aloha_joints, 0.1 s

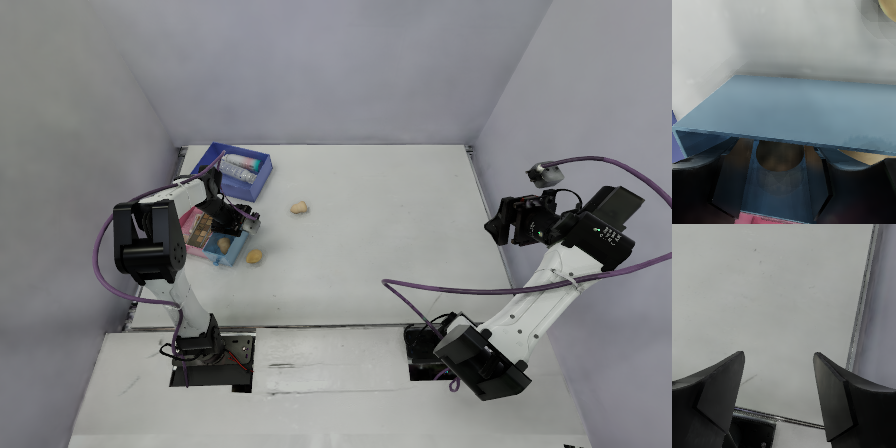R joints -49 59 78 -73 -45 -45, 209 -391 300, 80 16 -57, 19 -98 1, 61. L joints 3 110 74 -51 19 112, 369 299 32, 6 -33 -94, -94 30 -17, 43. Camera -125 2 855, 52 -3 -86, -3 -100 2
[0.052, 1.920, 1.285, -0.894, 0.333, 1.948, 0.49, -0.860, 1.036, 1.356, -1.282, -0.789, -0.787, 0.70]

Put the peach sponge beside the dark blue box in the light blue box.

[0.054, 1.912, 1.299, -0.916, 0.342, 1.954, 0.50, -0.860, 1.036, 1.356, -1.282, -0.789, -0.787, 0.71]
